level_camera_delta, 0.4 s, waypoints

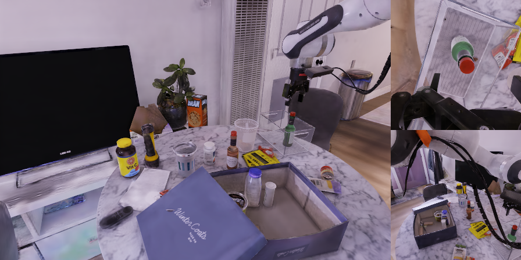R 449 351 955, 0 100 -1, -85 0 -52, 88. Camera 577, -1 44 90, 100 3 0

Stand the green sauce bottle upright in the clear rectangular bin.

done
